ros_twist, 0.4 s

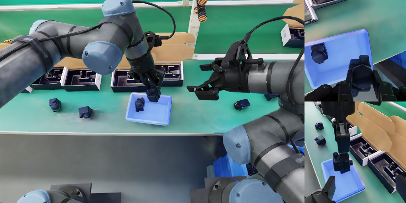R 358 -182 294, 45 68 -58, 83 -56 -1, 87. L 386 -47 206, -16 -23 -96, -36 -89 27, 31. Camera 39 -61 772, 45 3 -89, -4 -100 -6

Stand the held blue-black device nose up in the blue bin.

right_twist: {linear: {x: 0.000, y: 0.000, z: 0.000}, angular: {x: 0.00, y: 0.00, z: 0.00}}
right_gripper: {position: 0.088}
left_twist: {linear: {x: -0.049, y: 0.161, z: -0.138}, angular: {x: 0.47, y: -0.29, z: 0.40}}
left_gripper: {position: 0.000}
